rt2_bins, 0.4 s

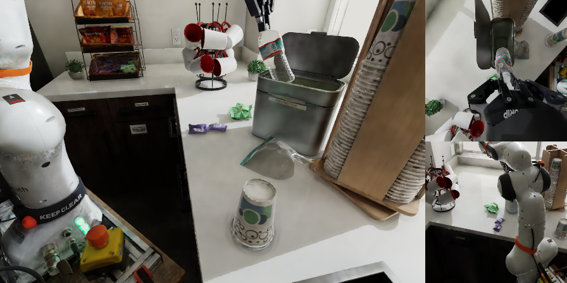R 612 -212 348, 3 -28 -96, -100 8 -5, 25. Camera -64 -502 407, 68 48 -55, 58 -81 0

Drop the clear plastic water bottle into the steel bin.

0 126 106 94 121 128 128 255
